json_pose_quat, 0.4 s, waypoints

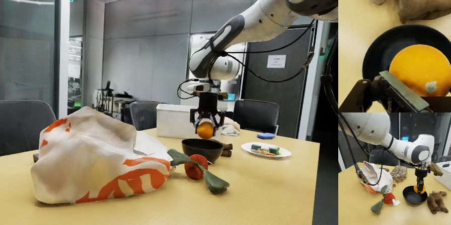R 567 -325 105, -3 1 -100, -98 -18 3, 71. Camera 144 500 296, 59 -79 -12, -79 -61 8
{"arm": {"position": [0.567, -0.325, 0.105], "rotation": [0.004, 0.769, -0.639, -0.015], "gripper": 0.071}}

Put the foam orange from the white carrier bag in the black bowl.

{"arm": {"position": [0.568, -0.328, 0.036], "rotation": [0.000, 0.772, -0.635, -0.004], "gripper": 0.031}}
